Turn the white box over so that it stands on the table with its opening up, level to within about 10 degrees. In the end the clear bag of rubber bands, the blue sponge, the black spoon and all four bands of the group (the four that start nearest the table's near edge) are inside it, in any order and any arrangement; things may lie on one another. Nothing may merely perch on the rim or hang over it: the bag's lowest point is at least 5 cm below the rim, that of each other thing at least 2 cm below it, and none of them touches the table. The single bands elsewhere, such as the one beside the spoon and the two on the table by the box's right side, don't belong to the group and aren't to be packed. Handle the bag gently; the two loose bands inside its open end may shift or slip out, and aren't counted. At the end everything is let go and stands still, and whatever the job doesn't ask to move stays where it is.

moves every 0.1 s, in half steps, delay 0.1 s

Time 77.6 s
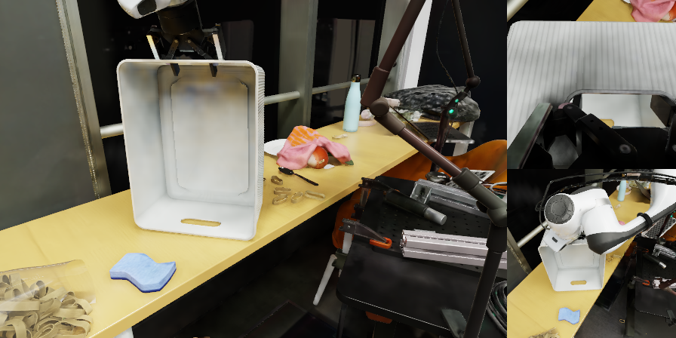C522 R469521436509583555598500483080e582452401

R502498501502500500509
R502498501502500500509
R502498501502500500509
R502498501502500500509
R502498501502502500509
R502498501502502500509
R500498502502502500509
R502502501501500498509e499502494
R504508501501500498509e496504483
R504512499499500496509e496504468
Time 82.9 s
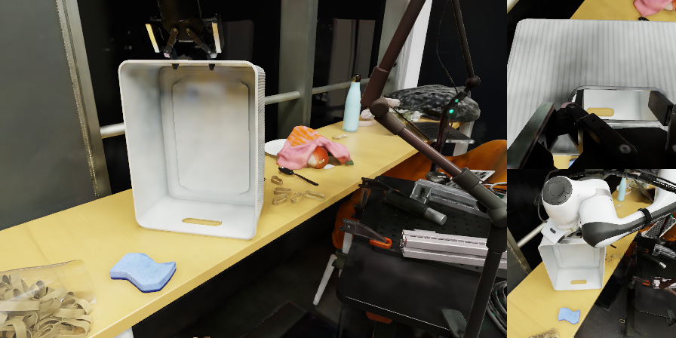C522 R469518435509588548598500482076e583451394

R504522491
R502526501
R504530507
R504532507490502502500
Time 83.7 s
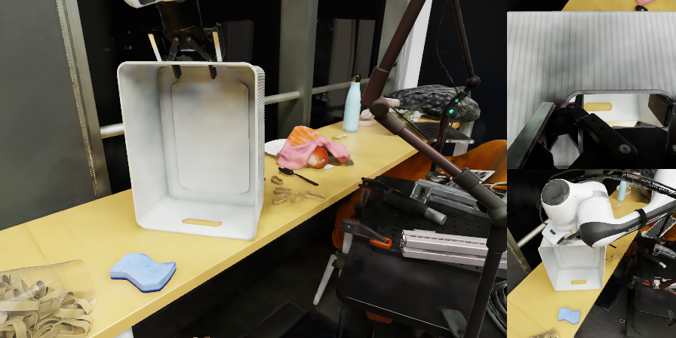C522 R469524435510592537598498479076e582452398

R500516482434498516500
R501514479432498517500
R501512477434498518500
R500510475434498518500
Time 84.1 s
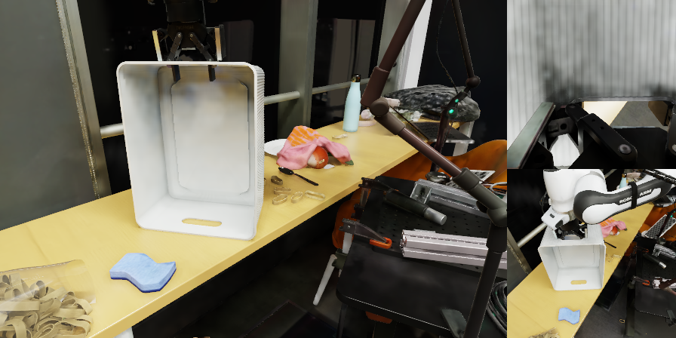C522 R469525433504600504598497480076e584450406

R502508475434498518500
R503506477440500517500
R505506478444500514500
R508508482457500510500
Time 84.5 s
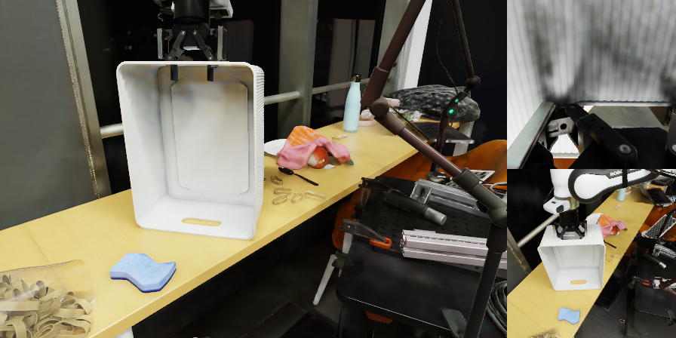C522 R467524430496596473598499481076e585450413

R508510484468500506500
R507510486482500502500
R507512488490500500500
R508514490
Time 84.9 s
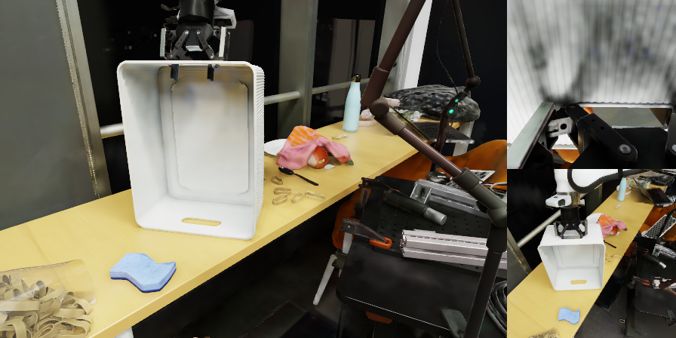C522 R467524428493592462598499481076e586450417

R509514494
R509514496
R508512500
R508512500
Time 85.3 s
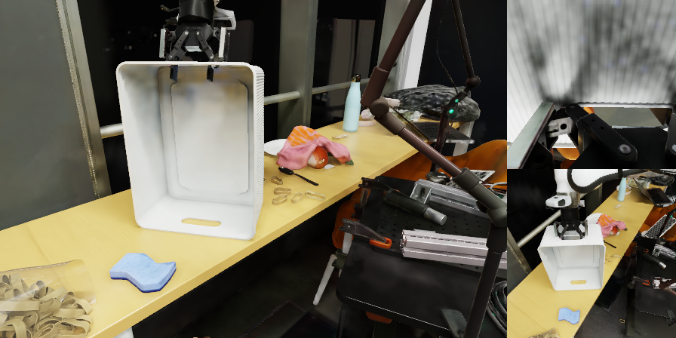C522 R467524428493591460598499480076e586451417

R508514500
R508514500
R510514500
R510514500
R510514500
R508514500
R506510501e504496499
R502502501e502498500
R501500504e500500500
Re500500500
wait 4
R500498502502500500512
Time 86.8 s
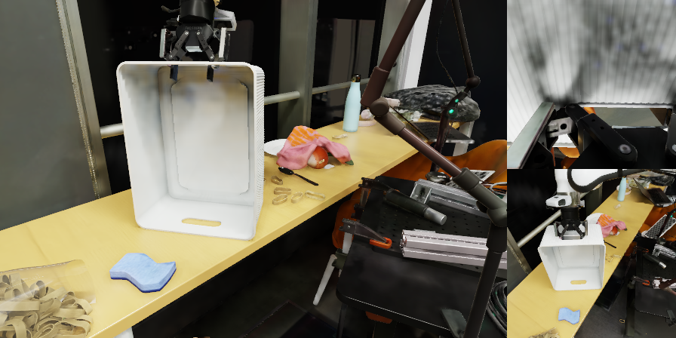C522 R467524428493591459598499480077e586450417

R500498502502500500512
R499498502502500500510
R497500503502500501509
R497500503502500501509
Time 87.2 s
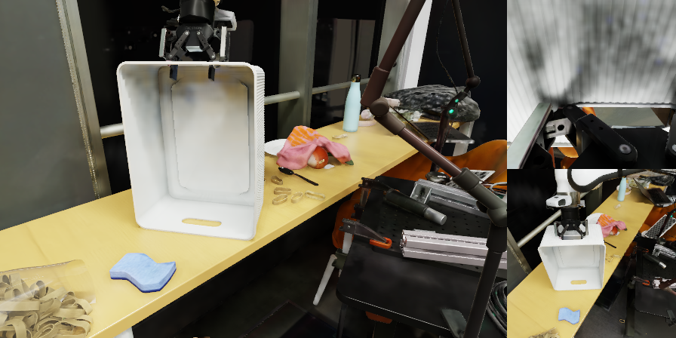C522 R468524428493591459598499481080e586451418

R497500503502500501509
R497500503502500501509
R497500503502500501509
R497500503502500501509
R497500503502500501509
R495486503495502503509
R491474504487504505509
R481452507471508507509
R470428505455514511509
R456420507448520515509
R445418511447526517509
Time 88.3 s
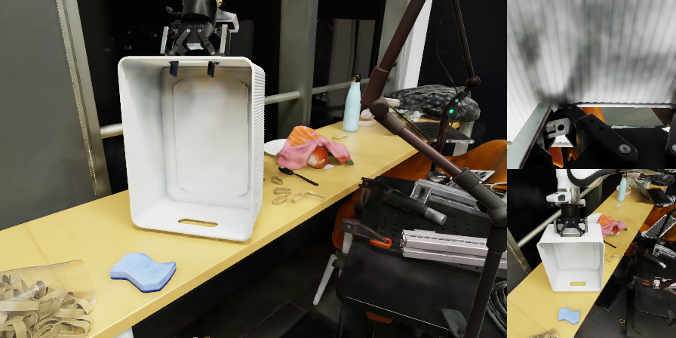C522 R465520431486583446596499473080e586453422

R434428516449532521509
R428436517451536520509
R418446520454540522509
R411450522456542521509
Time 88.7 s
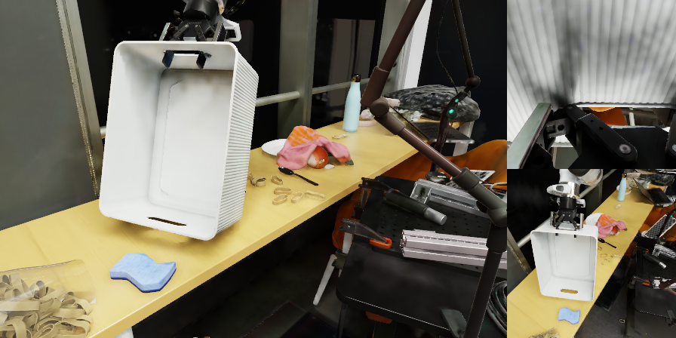C522 R459517435472570435592500460080e585456428

R404456521456544523509
R404456521457544525509
R404460521457544527509
R409464524456542529509
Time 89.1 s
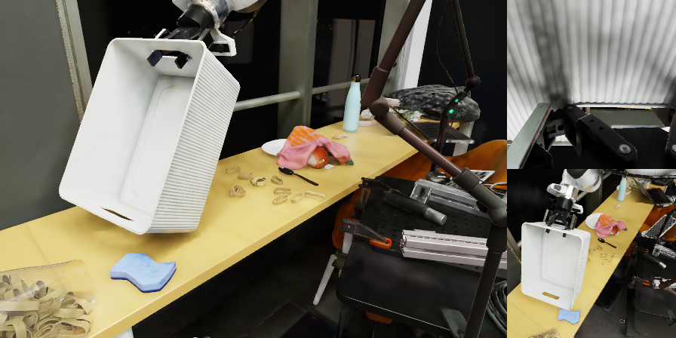C522 R445517440449552432580500440079e584460432

R421478532459536533509
R433492539459532535509
R461506544464526531509
R483520547470518530509
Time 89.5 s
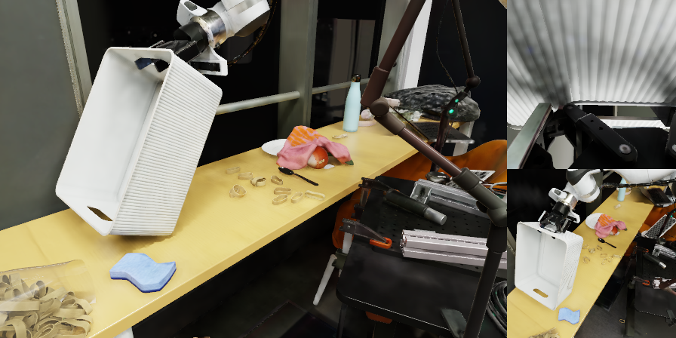C522 R437519445434534433571500430080e583465435

R506532548477514522509
R520542547483510516509
R535546543488506509509
R547544540491502506509
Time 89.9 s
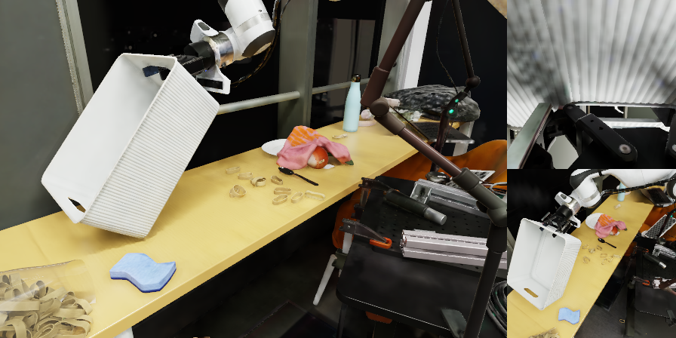C522 R440526455428523435567500426080e585468442

R555542538493500504509
R558540537495500503509
R560542537496500501509
R560546537496500501509
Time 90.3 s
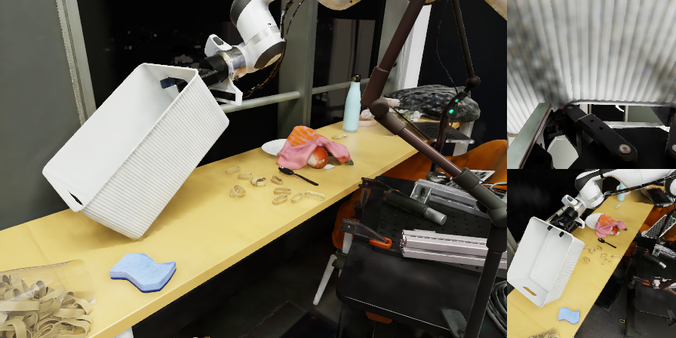C522 R449534463427523435567500426080e587469446

R558554535498500499509
R556560534498498499509
R546572528498498499509
R536584520498498499509
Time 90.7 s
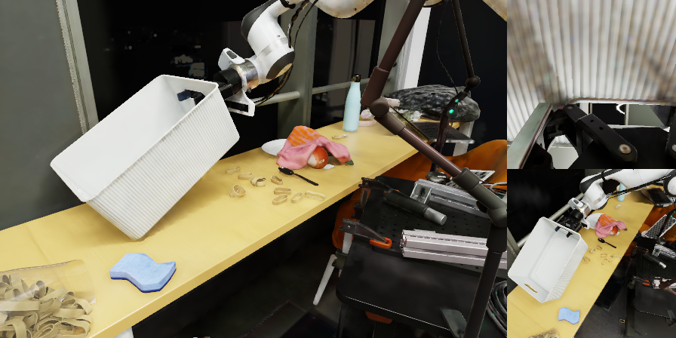C522 R457545470427524436566500425080e589472449

R522594507498498499509
R512600497498498499509
R500598492500498498509
R490594494500498498509
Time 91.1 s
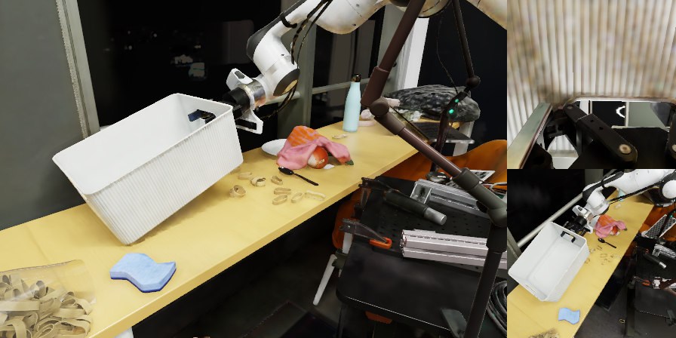C522 R461560470428525435567500426080e588478452

R483586498501498498509
R479580499501500498509
R475568498501500498509
R475560498503500497509
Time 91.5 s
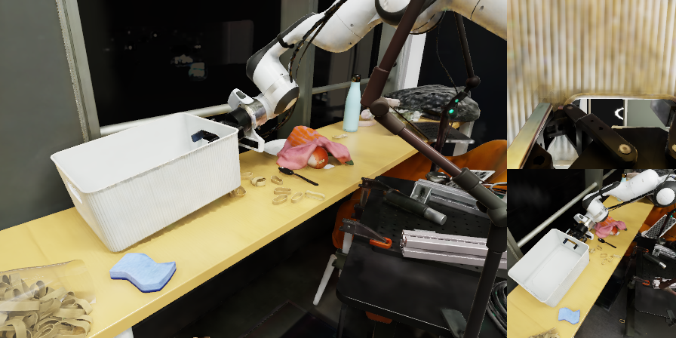C522 R461573469429526435567499426080e586486453

R475548500504500499509
R476538502504500499509
R478524503504502499509
R480516503504502499509
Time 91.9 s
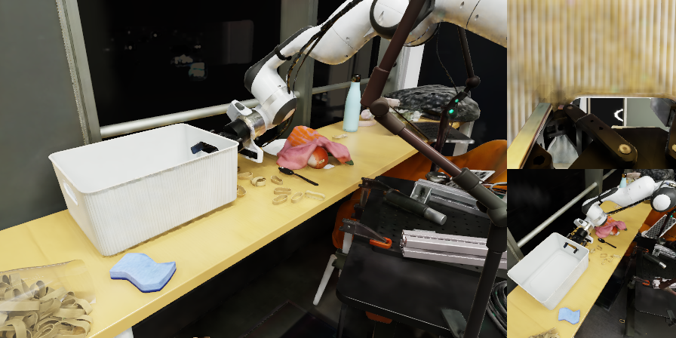C522 R460580469429527435568499426080e585492453

R481508505502502500509
R481500505502502500509
R481498505502502500509
R483496504502502500509
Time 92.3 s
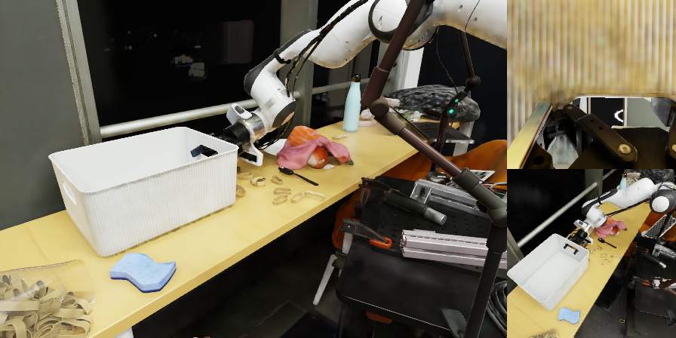C522 R460582469429527435568499426080e584493453

R483494504502502500509
R483494504502502500509
R483494504502502500509
R484496504502502500509
R491498504500502500509
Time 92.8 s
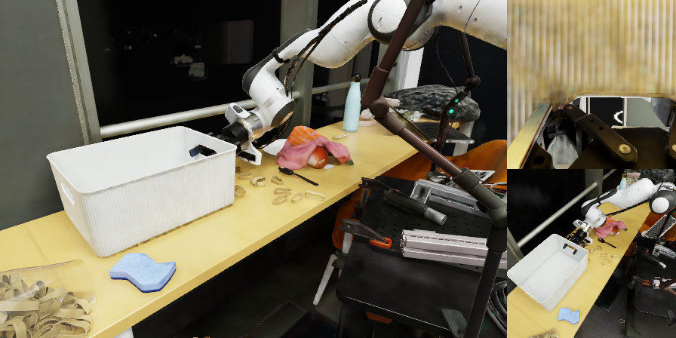C522 R458581469430528435568499426080e584494453

R495498505500502500509
R499500506498502500509
R501498506499502502509
R501498504499502502509
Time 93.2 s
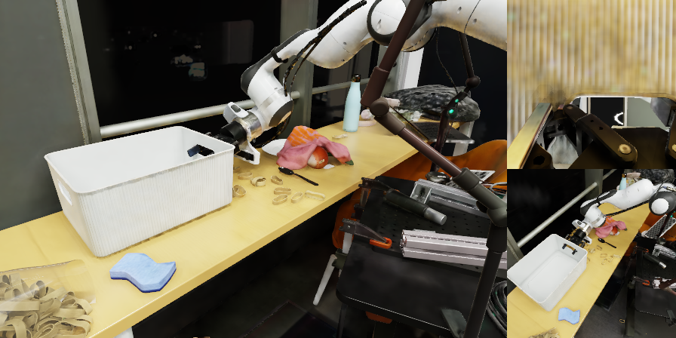C522 R458582469429528435567499426080e583494452

R501496504499502502509
R500496502499500502509
R502496500500500502509
R502496500500500500509
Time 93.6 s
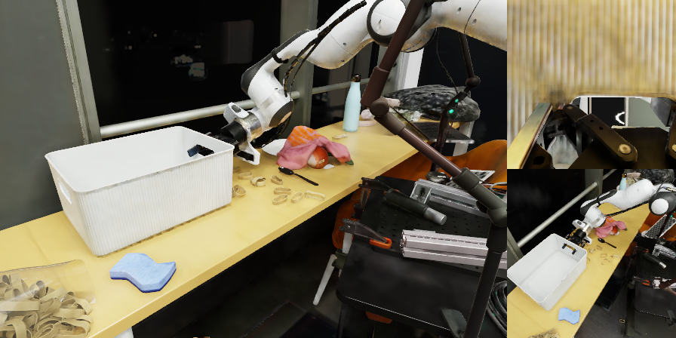C522 R458582469429528435567499426080e583495452

R502496500500500500509
R502496500500500500509
R502496500500500500509
R502496500500500500480
R502496500500500500480
R502496500500500500480
R501496498498500500484
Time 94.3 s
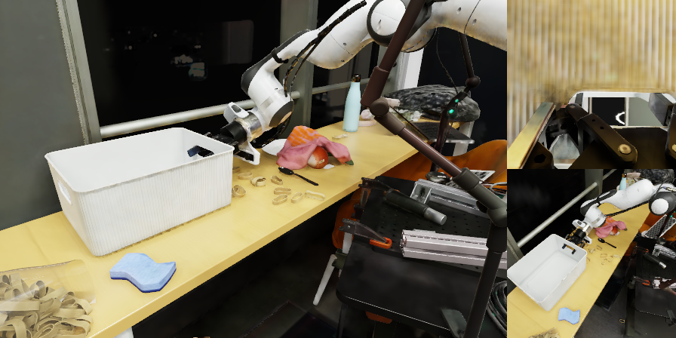C522 R458582470428528436567500425063e583495452

R502498493498498500494
R502498491
R502498491
R502498491
R502498493
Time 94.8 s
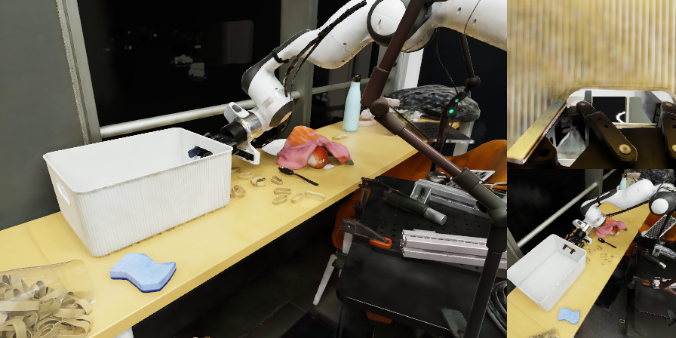C522 R458581470428528436567500425060e583495453

R502500493
R503500495
R503500497
R503500497
R503502497
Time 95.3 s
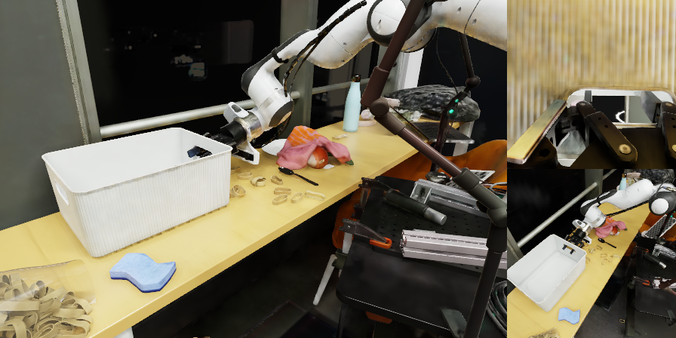C522 R458581469429527436567500426060e583495453

R504502499
R504502499
R504502501
R504502501
R504502501
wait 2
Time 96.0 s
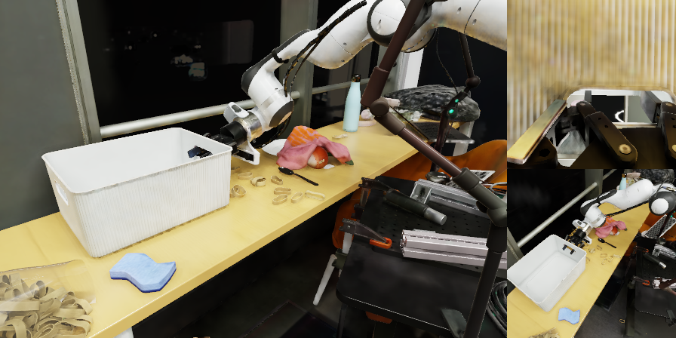C522 R458581469429527435567499426060e584495453

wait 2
R506498507
R510496514
R520492524
R526488533
R532486538
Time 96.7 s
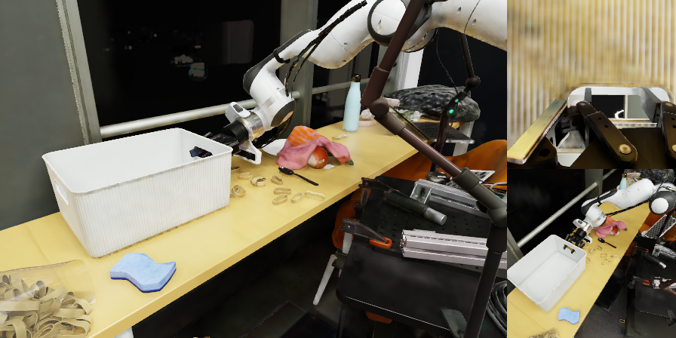C522 R461580472429526435567499426060e585494454

R534486539
R530490532
R526492522
R517498512
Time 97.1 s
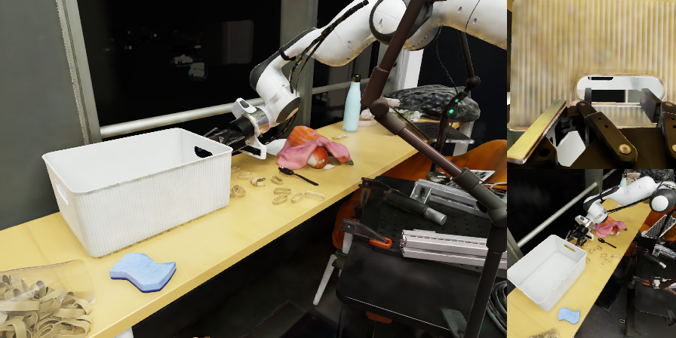C522 R464578478428525435567499426060e587494456

R511504502
R507508496
R507510494
R507510496503500495500
R505510497503500495500
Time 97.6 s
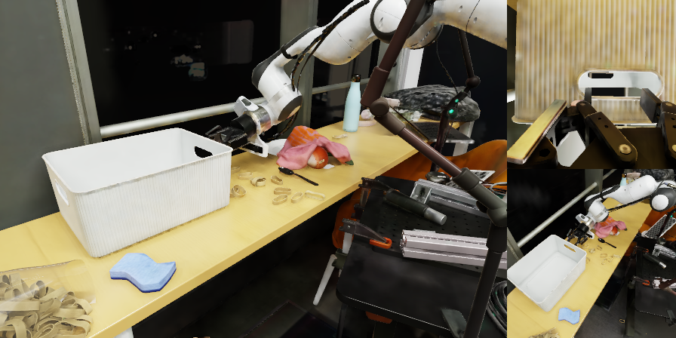C522 R465577478429525435567499426060e588493457

R504508499
R502506500
R500506498
R498504499
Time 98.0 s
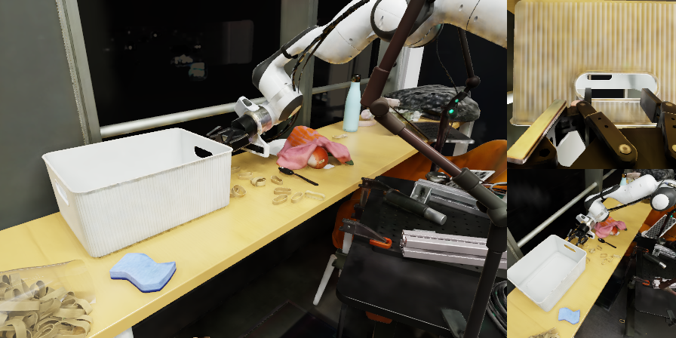C522 R466578478429527434568499426060e587492456

R496504501
R497504503
R497504505
R497502503
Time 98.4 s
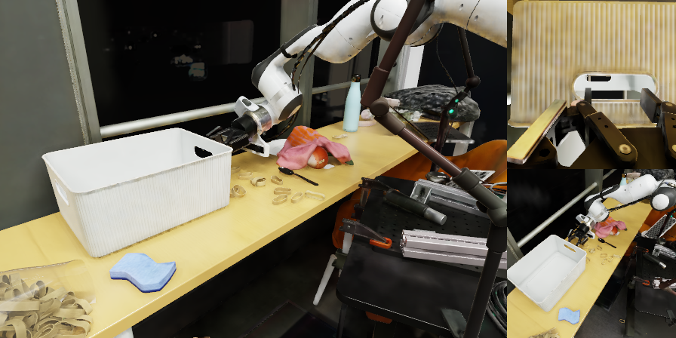C522 R466578478429527435568499426060e587492456

hold
hold
hold
R507492513500502500513
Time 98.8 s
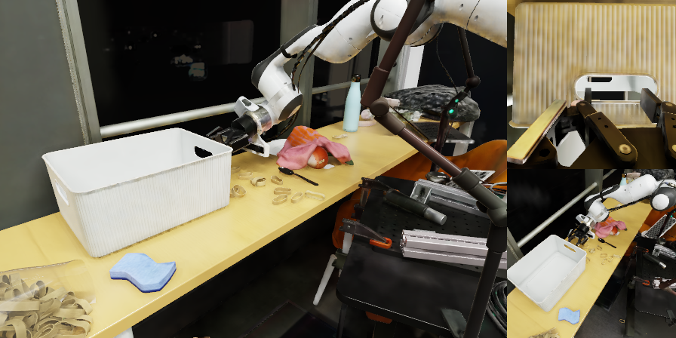C522 R466578478429528435567499426060e587491456

R516484523500502500513
R529492526502514483511
R539502524502526465500
R553514516500538451500
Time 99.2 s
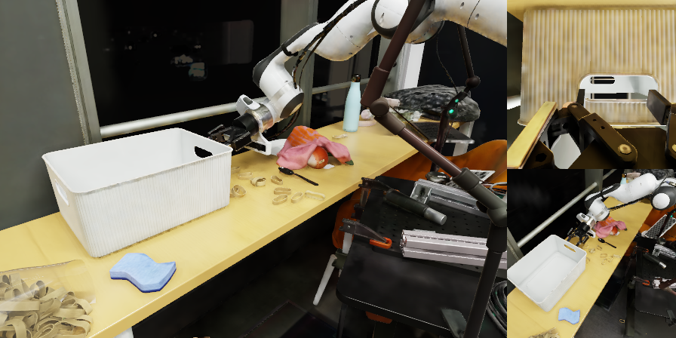C522 R468580483427536441561493421073e588485454

R565520505500546442500
R582524499500552440500
R598526495498554441500
R616524496496556439500
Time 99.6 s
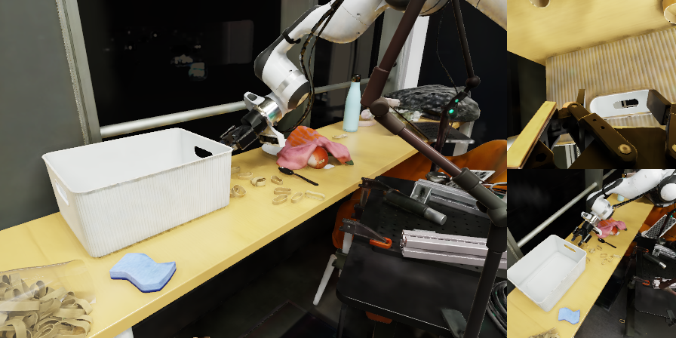C522 R476584485429556458538481410073e588472448

R627524498496556439500
R636522502494556440500
R641520505494554440500
R644522506494552440500
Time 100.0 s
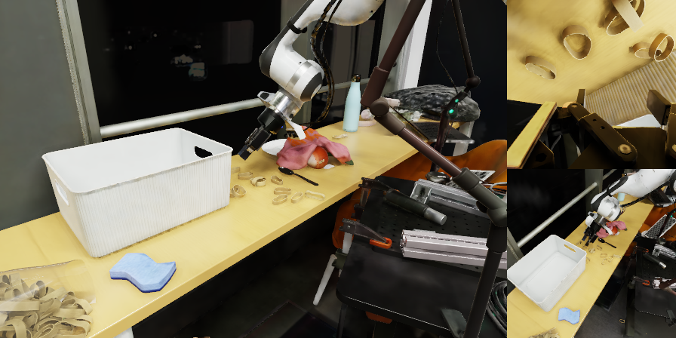C522 R495589488440577477503473404073e589460439

R644522510494552440500
R641526511494554440500
R635528512494554440500
R625532513498556441500
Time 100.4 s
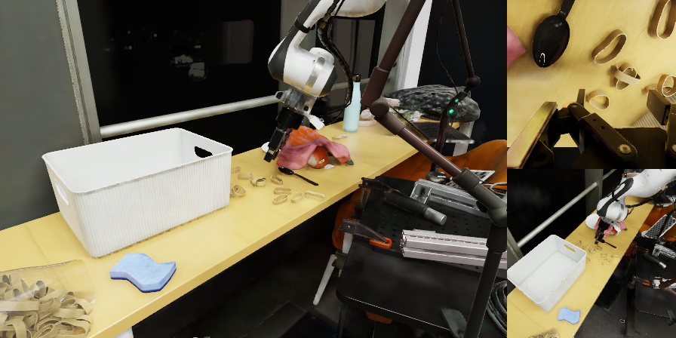C522 R516593492463592488468476409073e589454431

R616534513500558442500
R597532511504556448500
R583532513507554451500
R549546507507540461500
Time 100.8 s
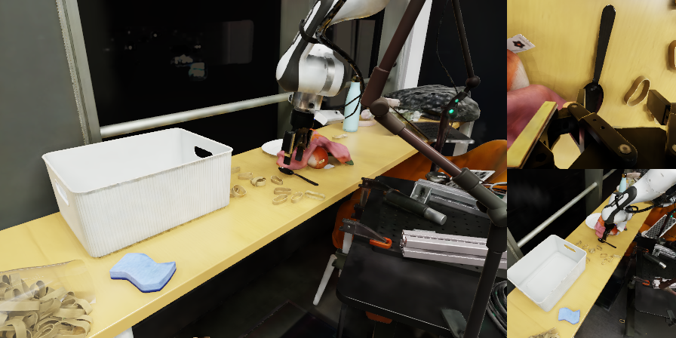C522 R534596495490599498435492424073e585454422

R521562501505528470500
R504568499502516481500
R497566503499508488500
R492550510498502492500
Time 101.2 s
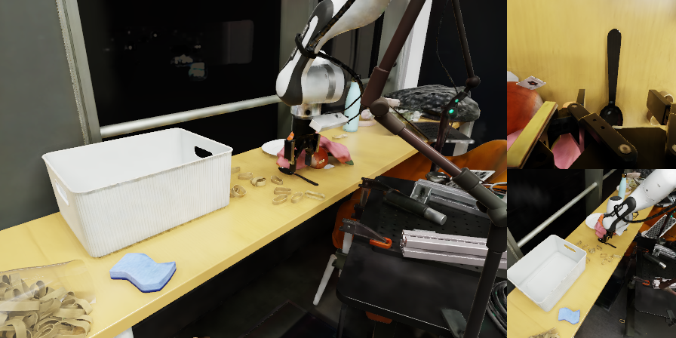C522 R537602493498600501428499431073e581457419

R489534513
R484522512
R484518510
R485516508
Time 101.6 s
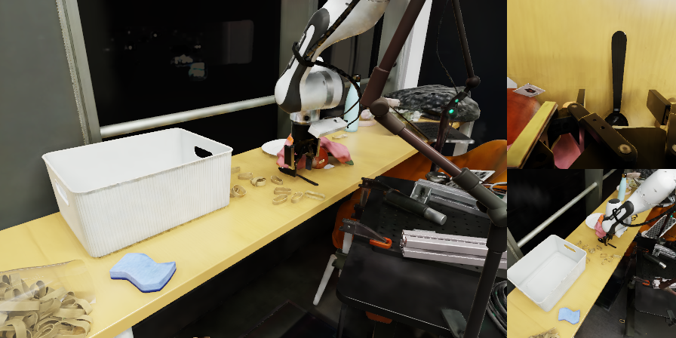C522 R537604494500600501428501431073e579460419

R489516505
R492516502
R496510499
R495504497
